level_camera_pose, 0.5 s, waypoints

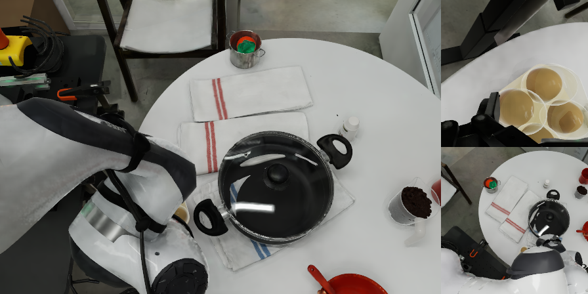R -166 673 196, -35 80 49, 25 -43 87, 88. Camera 765, -2 89 46, 100 2 0
R458668299465580549525457587088

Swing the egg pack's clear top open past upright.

R459674296466580550526457587088
